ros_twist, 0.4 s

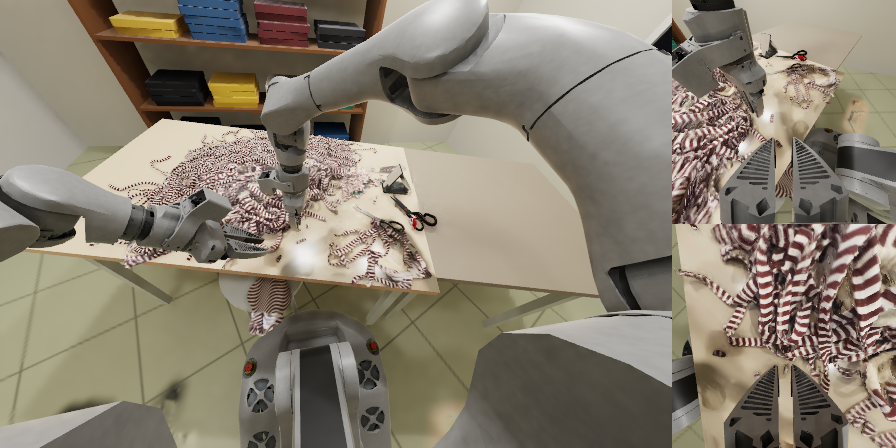R 499 31 27, -1 1 -100, 96 -27 -1, 22. L 359 123 125, 26 -59 -77, -91 -40 0, 29. Base. Head -10 51. Camera 47 13 592, 61 -16 -77, -15 -98 9

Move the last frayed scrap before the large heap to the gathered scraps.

right_twist: {linear: {x: 0.002, y: 0.001, z: -0.010}, angular: {x: 0.00, y: -0.01, z: 0.00}}
right_gripper: {position: 0.022}
left_twist: {linear: {x: 0.000, y: 0.000, z: 0.000}, angular: {x: 0.00, y: 0.00, z: 0.00}}
left_gripper: {position: 0.030}
cmd_vel: {linear: {x: 0.000, y: 0.000}, angular: {z: 0.000}}
head: {pan: 0.00, tilt: 0.00}
